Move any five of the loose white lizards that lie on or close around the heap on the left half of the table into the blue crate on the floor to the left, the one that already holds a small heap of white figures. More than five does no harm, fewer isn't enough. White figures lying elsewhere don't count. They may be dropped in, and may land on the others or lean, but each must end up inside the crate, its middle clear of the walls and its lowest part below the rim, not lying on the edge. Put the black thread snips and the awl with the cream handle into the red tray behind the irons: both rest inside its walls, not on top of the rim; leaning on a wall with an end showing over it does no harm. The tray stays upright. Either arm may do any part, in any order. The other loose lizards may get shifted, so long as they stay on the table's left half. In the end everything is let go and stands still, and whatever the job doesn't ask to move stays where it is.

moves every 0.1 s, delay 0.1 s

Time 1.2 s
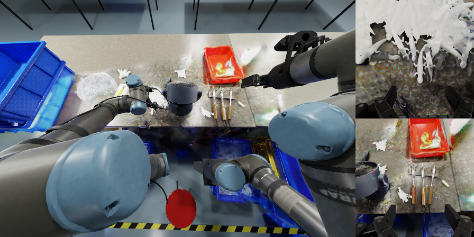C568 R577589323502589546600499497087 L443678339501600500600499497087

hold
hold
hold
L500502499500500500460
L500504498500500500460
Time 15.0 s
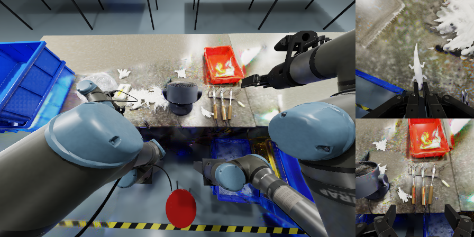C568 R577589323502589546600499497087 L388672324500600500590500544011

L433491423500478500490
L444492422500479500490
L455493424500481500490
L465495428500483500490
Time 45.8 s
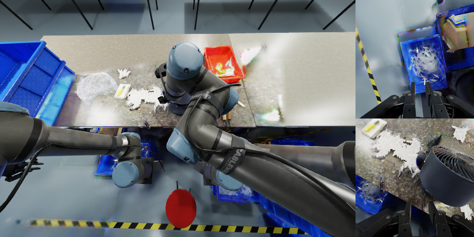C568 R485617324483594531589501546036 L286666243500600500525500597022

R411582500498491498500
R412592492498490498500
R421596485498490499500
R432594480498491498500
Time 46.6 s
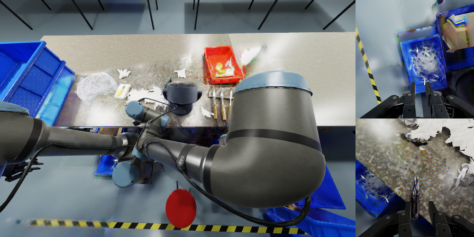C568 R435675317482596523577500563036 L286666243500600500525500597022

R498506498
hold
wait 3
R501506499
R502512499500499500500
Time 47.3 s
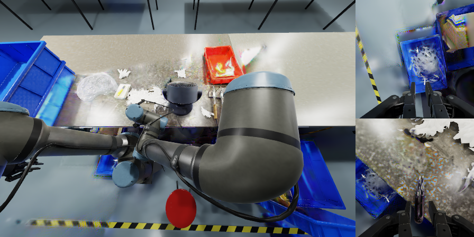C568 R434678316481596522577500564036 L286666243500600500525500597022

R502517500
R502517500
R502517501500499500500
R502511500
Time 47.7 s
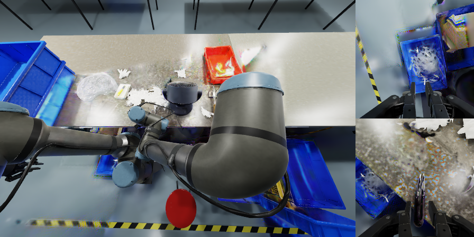C568 R434683316481596522576500565036 L286666243500600500525500597022

R501510501
R500510500
R500511500
R500509500
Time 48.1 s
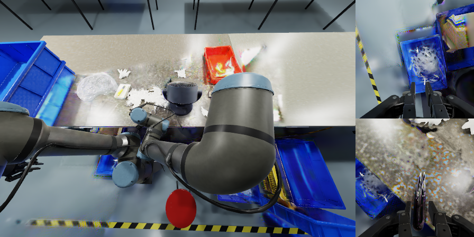C568 R434687316481596522576500565036 L286666243500600500525500597022

R500505500
R500503500
R501501500500500500464
R501500500500500500464
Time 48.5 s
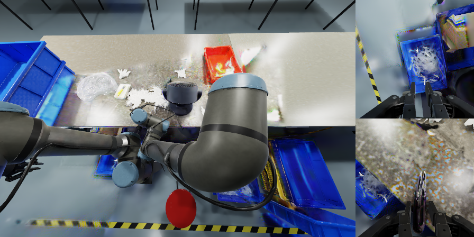C568 R434689316481596522576500565035 L286666243500600500525500597022

R500500500500500500465
R500500500500500500477
R500500500500500500477
R500499500500500500477
R500494500
R500488500
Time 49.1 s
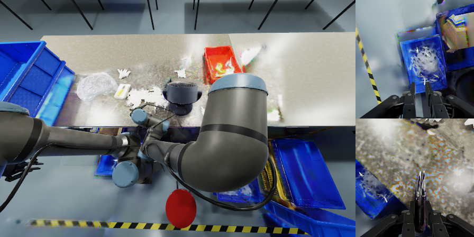C568 R435689316481596522576500565023 L286666243500600500525500597022

R499483501
R499482501
R499482501
R499481500
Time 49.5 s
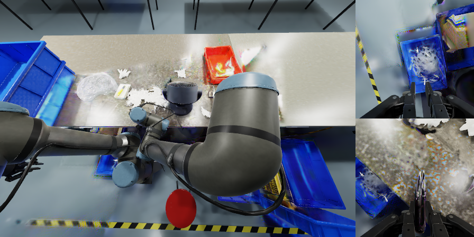C568 R435684316481596522576500565023 L286666243500600500525500597022

R499481501
R499481500
R499486501
R499491500
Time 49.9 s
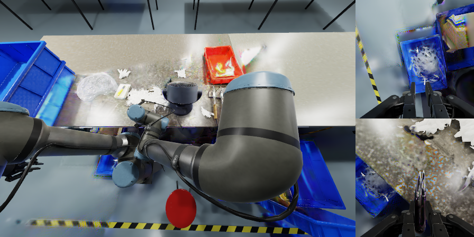C568 R435678316481596522576500565023 L286666243500600500525500597022

R498497500
R499498500
R499498500
hold
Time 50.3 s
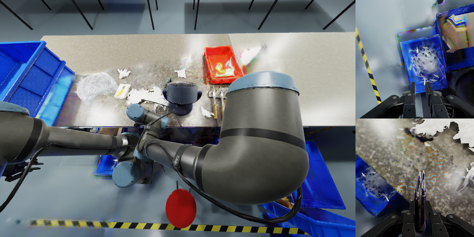C568 R435677316481596522576500565023 L286666243500600500525500597022

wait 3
R497496506
R492487521501502500490
R486474543501505501490
R483460565501508501490
R485448583501510502490
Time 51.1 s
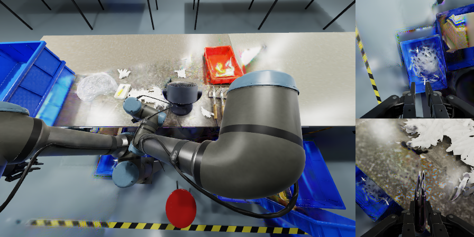C568 R431670325481595524578500562022 L286666243500600500525500597022

R492437595502511502490
R504430603502512503490
R516426604503512502490
R528427600502511502490
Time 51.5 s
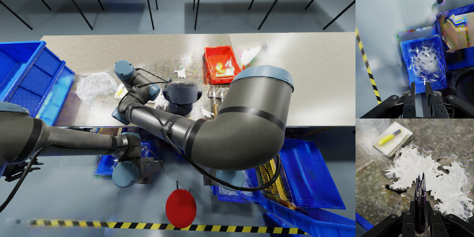C568 R430647360481594529586502551022 L286666243500600500525500597022

R535432589503510501490
R538440575502509501490
R534454555502507501490
R524472534501505501490
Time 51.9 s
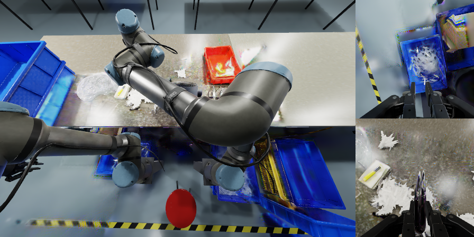C568 R442622391483593534592502540022 L286666243500600500525500597022

R511489514
R502499504
R500502501
R500502501
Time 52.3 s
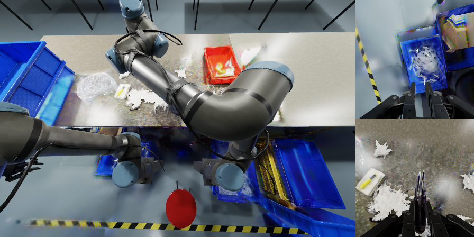C568 R446617396484592535593503537022 L286666243500600500525500597022

R501502501
R501502501
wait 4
R505502510
R521508538501504500490
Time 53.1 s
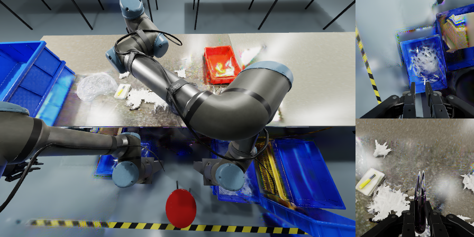C568 R447617397484592535593502537022 L286666243500600500525500597022

R548518577502509501490
R580529613504515502490
R561522581503511501490
R584529591504512501490
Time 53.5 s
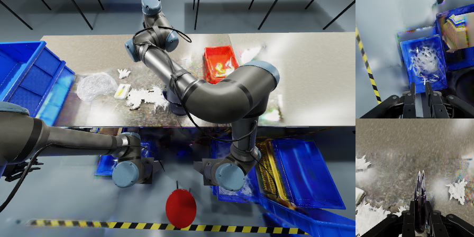C568 R466624424487591540597502525022 L286666243500600500525500597022

R620539606505515501490
R609534594505514501490
R627540584505515500490
R658548580505516499490
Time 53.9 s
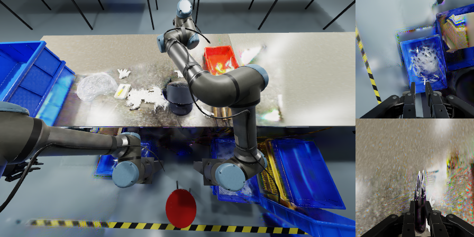C568 R502636457494589546600502509022 L286666243500600500525500597022

R642542570505514500490
R641544550504513499490
R652547537505514499490
R636540532504512499490
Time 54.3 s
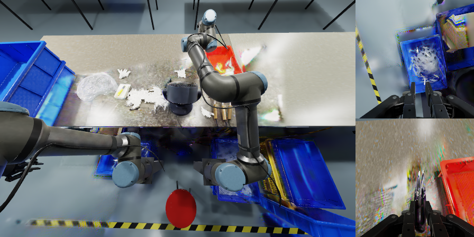C568 R555652479503586551600501491022 L286666243500600500525500597022

R615535514503510499490
R597530507502508499490
R599531504502509499490
R543514501501504499490
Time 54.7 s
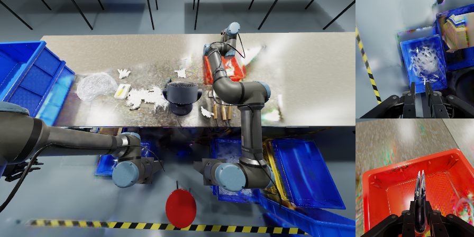C568 R601666485512584553597500477022 L286666243500600500525500597022

R509503500
hold
hold
hold
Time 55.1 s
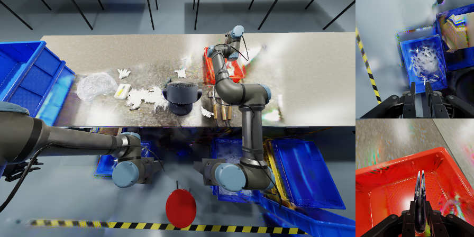C568 R608668485514583554597500475022 L286666243500600500525500597022

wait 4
R500504501
R500511501501499500490
R501517501500498500490
R501521500
R502512500
R501514499500499500490
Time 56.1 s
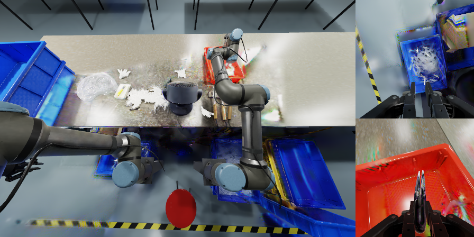C568 R607672486513583554597500477022 L286666243500600500525500597022

R501516499500498500490
R501518500
R502518501500498501490
R502515500
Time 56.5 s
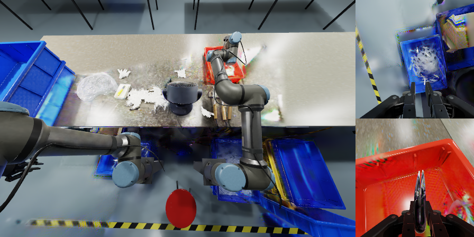C568 R607677486512583555598500479022 L286666243500600500525500597022

R502514500
R501514500
R500516499
R500513499
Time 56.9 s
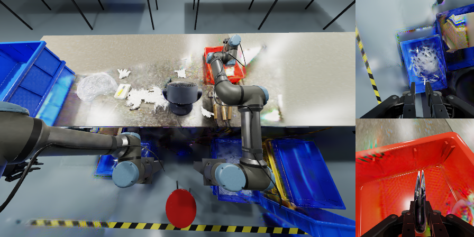C568 R608681486511583555598500480022 L286666243500600500525500597022

R500508499499500500514
R501504500500500500513
R501504499499500500513
R500504499500500500507
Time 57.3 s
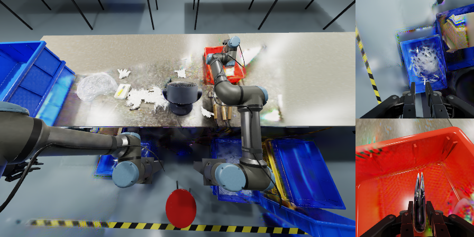C568 R608683486511583555598500480032 L286666243500600500525500597022

R500496500
R500491500
R501486500
R501484500
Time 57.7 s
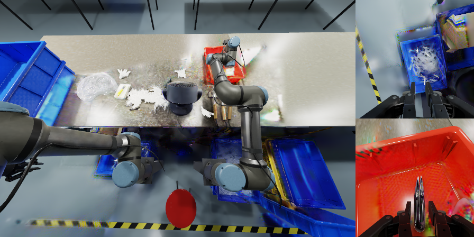C568 R608682486511583555598500480035 L286666243500600500525500597022

R500484500
R500482500
R500481500
R501481500
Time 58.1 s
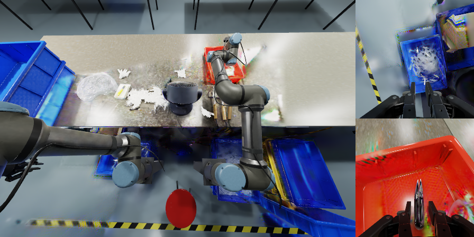C568 R608677486511583555598500480035 L286666243500600500525500597022

R501481500
R500487501
R500493501
R500497500
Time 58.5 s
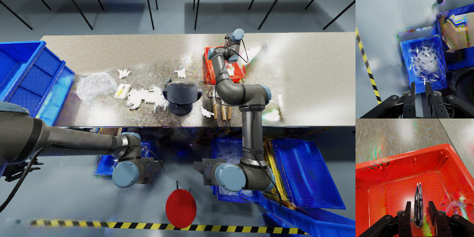C568 R608672486511583555598500480035 L286666243500600500525500597022

hold
hold
R501498501
R501498501
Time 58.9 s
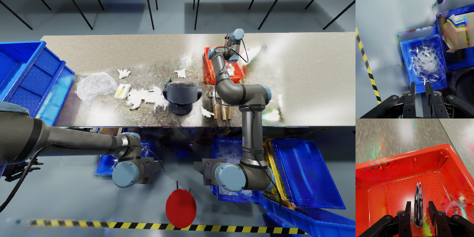C568 R608672486511583555598500480035 L286666243500600500525500597022

hold
R500504499
R500503499
R500502500
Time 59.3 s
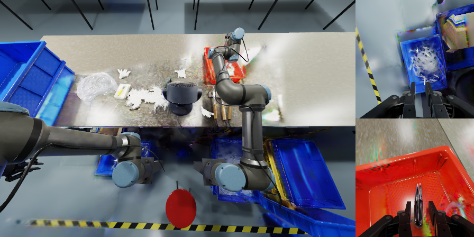C568 R608671486511583555598500480035 L286666243500600500525500597022

hold
hold
hold
hold
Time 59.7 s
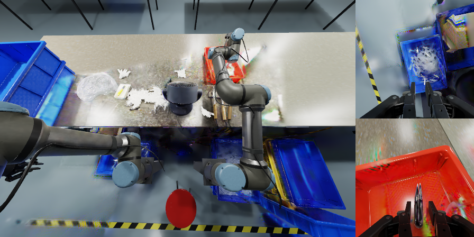C568 R608671486511583555598500480035 L286666243500600500525500597022

R502500498499500499500
R507499492498498499500
R516497484497495498500
R524491475496491498500
R531487467495488498500
R535486457494486498500
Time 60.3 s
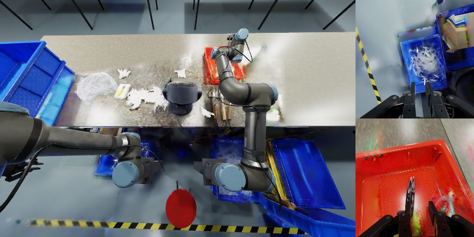C568 R614671479509585552599497487035 L286666243500600500525500597022

R538486446494484498500
R538485435495482498500
R537484425495481499500
R534484416496480500500
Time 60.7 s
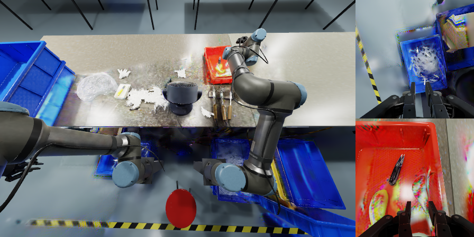C568 R627668458500589545600495508035 L286666243500600500525500597022

R530485408496480501500
R524486402498479502500
R517488398499480502500
R510490397501480502500
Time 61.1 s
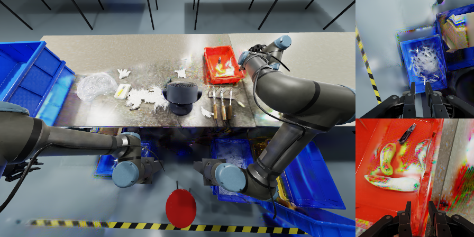C568 R637664424488591539594498534035 L286666243500600500525500597022

R503492399501481502500
R497493403502482503500
R492495409503485503500
R489497417504487503500
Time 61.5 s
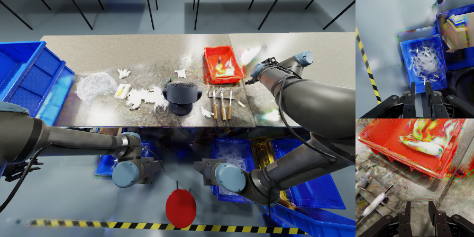C568 R637662387476590536584501555035 L286666243500600500525500597022

R488498429505489503500
R488498443504490502500
R490498458503493501500
R493498474502496500500
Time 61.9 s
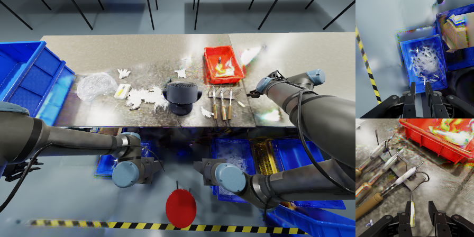C568 R633662362467587536575501566035 L286666243500600500525500597022

R497499489
R500498498
R501498501
R501498501
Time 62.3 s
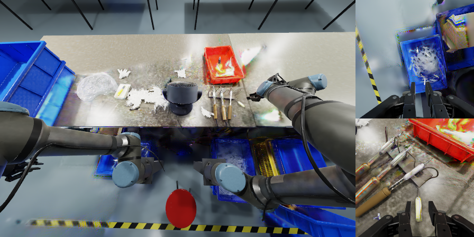C568 R631662358466587537574500567035 L286666243500600500525500597022

R500498501
R500498501
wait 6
R501518501
R501552501
R499568498
R499546497
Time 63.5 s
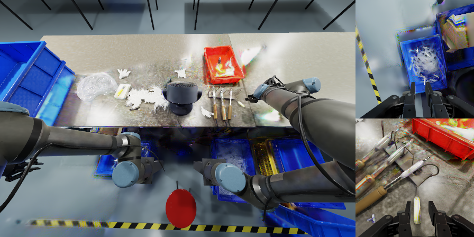C568 R632671358467587537574499567035 L286666243500600500525500597022

R499515498
R500502499
R500502499
R500502499
R500502499
hold
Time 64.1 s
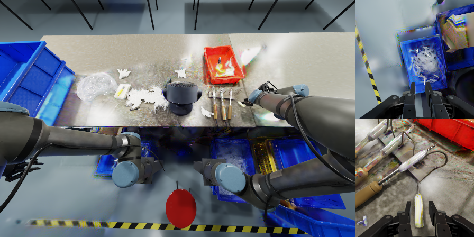C568 R631679358467587537574500567035 L286666243500600500525500597022

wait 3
R501506498
R502512496
R502512497
R501511498
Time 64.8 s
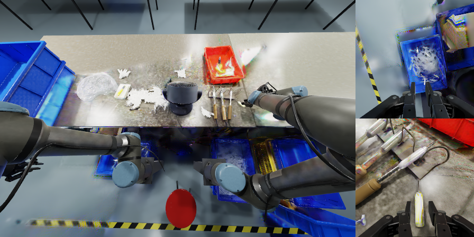C568 R632681357467587537574500567035 L286666243500600500525500597022

R500511500
R500513500
R500514500
R500511500
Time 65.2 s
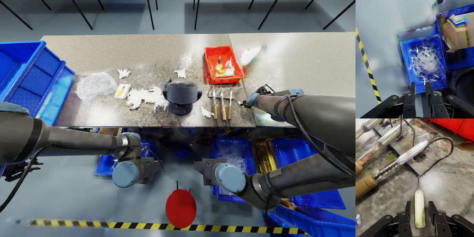C568 R632685357467587537574500567035 L286666243500600500525500597022

R500509500
R500505500
R500503500
R499501500500500500464
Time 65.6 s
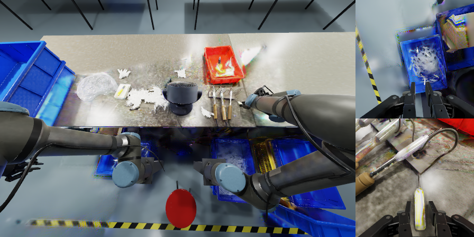C568 R632688357467587537574500567035 L286666243500600500525500597022

R499500500500500500464
R500500500500500500466
R500500500500500500481
R500500500500500500482
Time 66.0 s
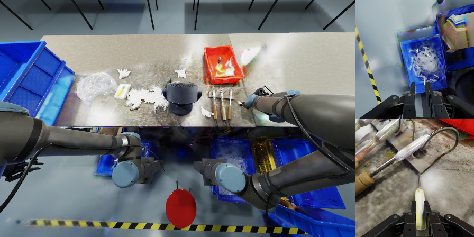C568 R632688357467587537574500567018 L286666243500600500525500597022

R500499500500500500482
R500494500
R500488500
R500483500
R501481501
R501482501
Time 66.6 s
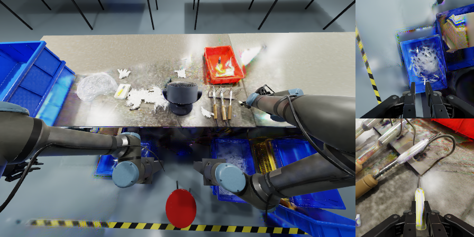C568 R632685357466587536574500567018 L286666243500600500525500597022

R501481501
R500482500
R500484501
R500485501
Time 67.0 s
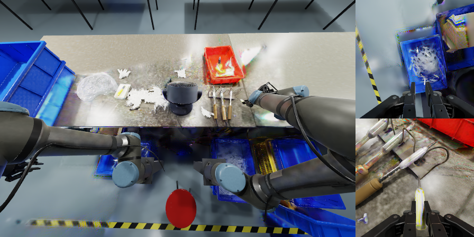C568 R632679357466587536574500567018 L286666243500600500525500597022

R501484501
R501482501
R501481501
R500481501
